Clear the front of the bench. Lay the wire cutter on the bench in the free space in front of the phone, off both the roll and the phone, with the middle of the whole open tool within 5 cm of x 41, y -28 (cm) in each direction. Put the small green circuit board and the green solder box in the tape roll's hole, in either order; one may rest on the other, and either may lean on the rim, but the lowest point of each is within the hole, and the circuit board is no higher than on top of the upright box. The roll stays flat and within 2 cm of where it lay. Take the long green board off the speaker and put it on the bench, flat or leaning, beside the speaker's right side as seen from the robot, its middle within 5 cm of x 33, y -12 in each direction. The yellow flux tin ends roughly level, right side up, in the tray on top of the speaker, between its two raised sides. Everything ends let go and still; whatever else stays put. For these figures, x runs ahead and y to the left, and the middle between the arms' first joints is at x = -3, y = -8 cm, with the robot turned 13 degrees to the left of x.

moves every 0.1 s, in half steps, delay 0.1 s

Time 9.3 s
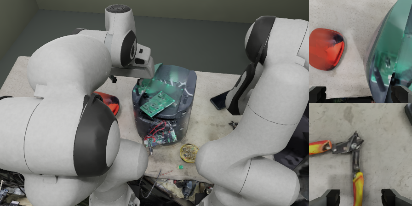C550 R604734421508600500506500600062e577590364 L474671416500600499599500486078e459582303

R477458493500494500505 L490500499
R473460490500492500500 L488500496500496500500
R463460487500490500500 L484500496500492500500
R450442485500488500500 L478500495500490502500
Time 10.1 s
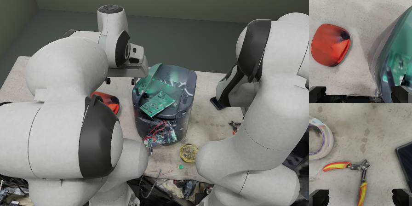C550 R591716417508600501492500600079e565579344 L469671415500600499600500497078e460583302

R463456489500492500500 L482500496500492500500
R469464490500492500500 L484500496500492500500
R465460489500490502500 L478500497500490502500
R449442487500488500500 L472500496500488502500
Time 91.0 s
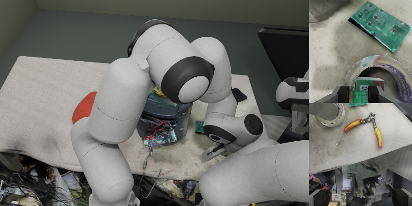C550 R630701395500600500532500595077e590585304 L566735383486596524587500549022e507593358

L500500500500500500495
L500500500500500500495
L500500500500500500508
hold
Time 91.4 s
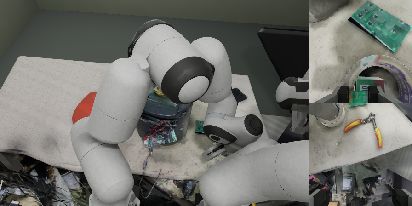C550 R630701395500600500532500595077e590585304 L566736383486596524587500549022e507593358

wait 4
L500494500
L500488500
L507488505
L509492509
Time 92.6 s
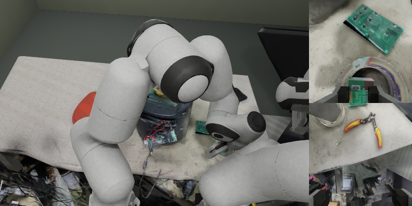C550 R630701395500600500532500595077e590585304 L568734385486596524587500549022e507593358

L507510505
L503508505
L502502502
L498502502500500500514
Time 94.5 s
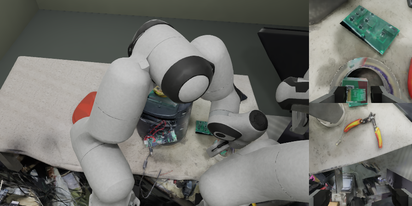C550 R630701395500600500532500595077e590585304 L570733386487596524587500549029e507593358

L499464510500522502540
L498466516500528500527
L498472518502530500505
L500478518500532500500
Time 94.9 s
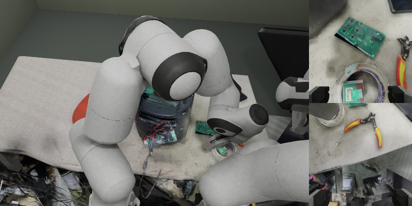C550 R630701395500600500532500595077e590585304 L570726388490596526594500534071e502589357

L500478516500532500500
L500476516500532500500
L498474518502532500500
L499484510502518500500
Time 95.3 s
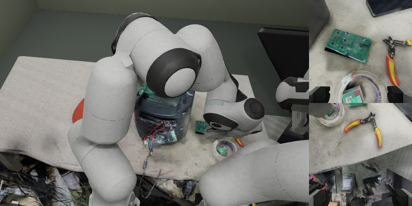C550 R630701395500600500532500595077e590585304 L571722392497596528599500511069e499588357

L497494504
L497500495
hold
hold
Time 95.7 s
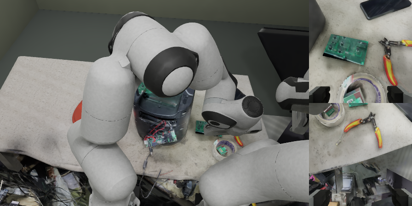C550 R630701395500600500532500595077e590585304 L571720393498596529600500506069e498587357

hold
hold
hold
hold
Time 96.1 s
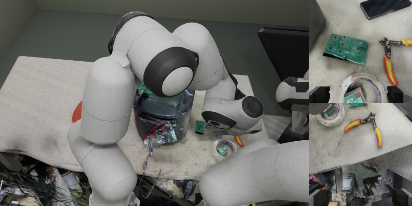C550 R630701395500600500532500595077e590585304 L571720393498596529600500506069e498587356

hold
hold
hold
hold
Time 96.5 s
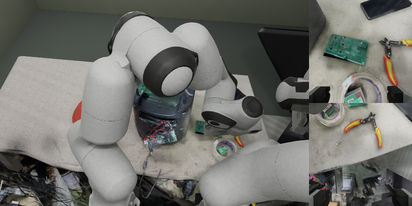C550 R630701395500600500532500595077e590585304 L571720393498596529600500506069e497587356

hold
hold
hold
hold
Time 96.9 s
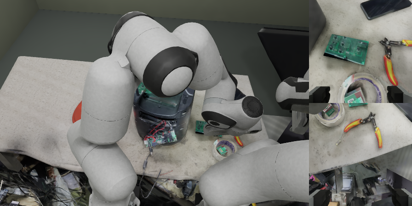C550 R630701395500600500532500595077e590585304 L571720393498596529600500506069e497587356

done
